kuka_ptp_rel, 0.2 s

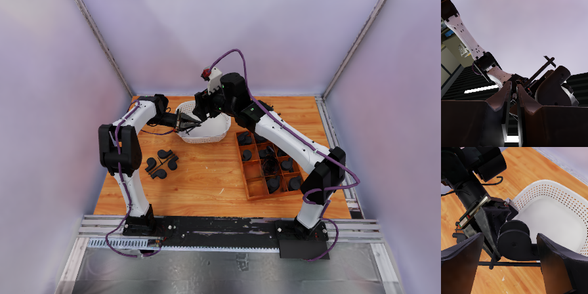R joints 43 105 101 -17 -11 5, 382 91 313, 55 76 -34, 77 -62 -14, 66. L joints -4 116 93 -68 78 -63, 356 109 244, -7 -98 -21, 90 -15 41, 4. Camera -110 -2 853, 51 3 -86, 2 -100 -2

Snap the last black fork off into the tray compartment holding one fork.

R: PTP_REL {A1 -0.56, A2 0.21, A3 0.06, A4 0.12, A5 -0.67, A6 -0.21}
R: GRIP(48.7)
L: GRIP(0.0)
